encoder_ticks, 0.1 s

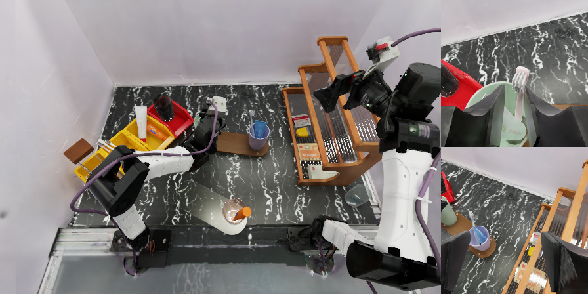R joints -14 63 81 -31 -39 -8, 324 -279 407, 89 42 -18, 43 -90 0, 90. L joints -43 100 54 36 -38 4, 419 55 174, 99 -8 -14, -10 -98 -17, 19. Camera -123 11 849, 51 2 -86, 0 -100 -2
1891,2767,2969,1692,1602,1961,90,1562,3186,2664,2454,1612,2092,19

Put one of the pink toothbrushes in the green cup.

1891,2767,2969,1692,1602,1961,90,1560,3185,2666,2453,1610,2089,20
